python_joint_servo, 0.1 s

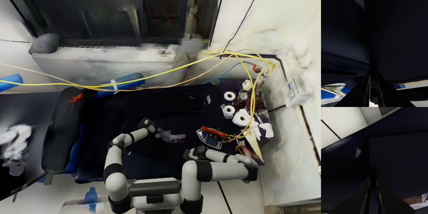R joints -38 79 -77 -123 -54 -12 -50, 250 -228 53, -1 1 -100, 45 89 0, 9. L joints -53 8 -83 -61 -51 31 -77, 520 116 59, 22 53 -82, -85 52 11, 9. Camera -97 -33 1386, 51 -1 -86, -7 -100 -2
right.servo_j([-0.657, 1.378, -1.335, -2.147, -0.941, -0.212, -0.877])
right.gripper.move(0.009)
left.servo_j([-0.927, 0.135, -1.457, -1.064, -0.889, 0.536, -1.351])
left.gripper.move(0.009)

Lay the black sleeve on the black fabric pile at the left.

right.servo_j([-0.769, 1.444, -1.340, -2.298, -0.829, -0.192, -0.984])
right.gripper.move(0.000)
left.servo_j([-1.074, 0.061, -1.602, -1.111, -0.960, 0.623, -1.573])
left.gripper.move(0.000)
